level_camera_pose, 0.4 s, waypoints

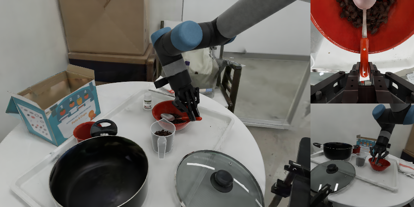R 134 455 624, 39 85 -36, 68 0 74, 16. Camera 544, 0 55 84, 100 0 0
R533614406539585464568500574016

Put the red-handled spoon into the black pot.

R533591406539585464568500574000
